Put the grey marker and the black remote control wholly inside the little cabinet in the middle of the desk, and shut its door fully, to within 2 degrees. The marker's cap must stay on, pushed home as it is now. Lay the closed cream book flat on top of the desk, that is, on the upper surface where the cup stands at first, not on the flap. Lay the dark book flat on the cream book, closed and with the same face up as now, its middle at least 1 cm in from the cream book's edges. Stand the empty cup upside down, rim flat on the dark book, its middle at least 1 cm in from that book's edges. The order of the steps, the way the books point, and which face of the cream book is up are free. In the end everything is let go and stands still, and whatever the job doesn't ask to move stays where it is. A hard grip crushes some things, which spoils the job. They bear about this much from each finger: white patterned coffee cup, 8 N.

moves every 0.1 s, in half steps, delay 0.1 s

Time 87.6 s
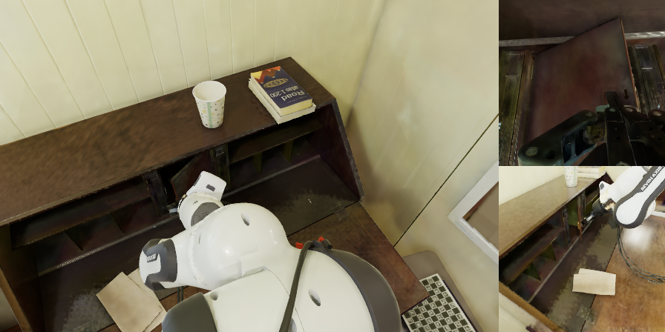C551 R454693381469571563409498458000e509581268

R467494570511498503500
R477496560510500501500
R484500544507500500500
R486502531
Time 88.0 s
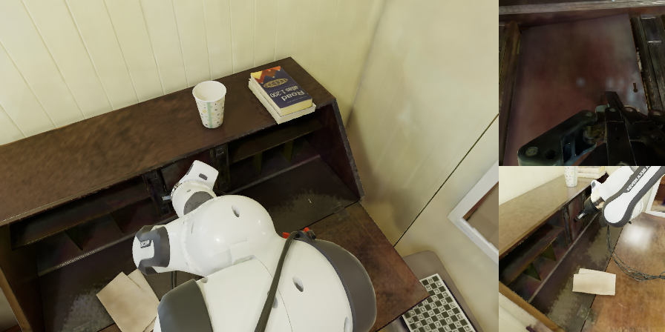C551 R450692389468568566409498458000e506584272

R490502519
R495502512
R498504508
R499502505
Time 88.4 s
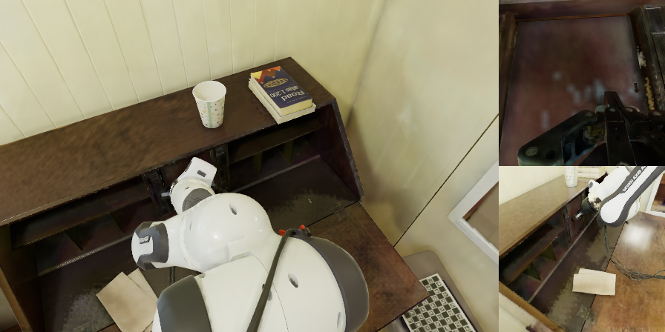C551 R449692391468567566409498458000e506586273

R499502505
R499502505
R497502506
R497500506
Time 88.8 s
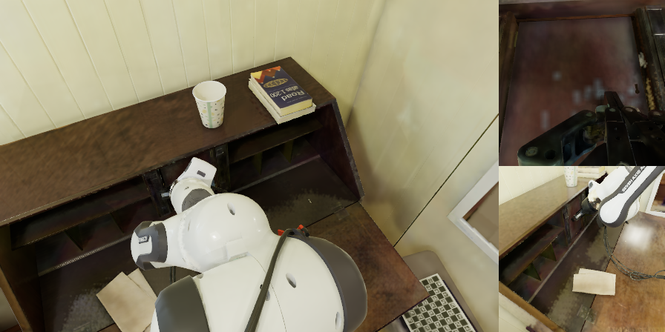C551 R449692391468568566409499458000e505586273

R497500506
R497498506
R497498506
R497498506
R497498506
R510492485
R520486463
R537474448491512508500
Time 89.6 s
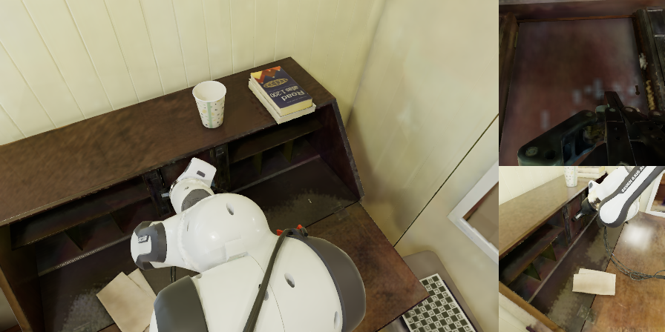C551 R450692391468567567409499458000e505585272

R554464434481524516500
R569448428466544529500
R575436422453556539500
R579424424444568551540
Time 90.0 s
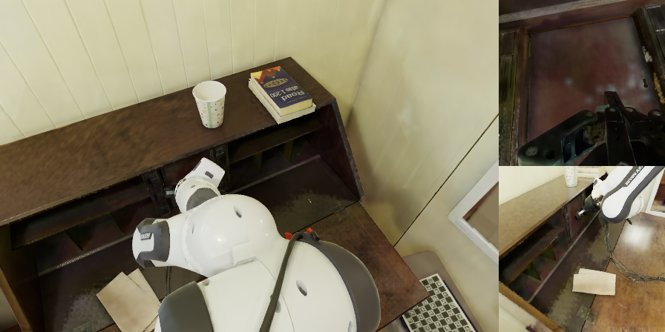C551 R457688388471571565405485474000e508581267

R581418428439576559540
R582414438436582569540
R581416448435588579540
R571414468438588592540
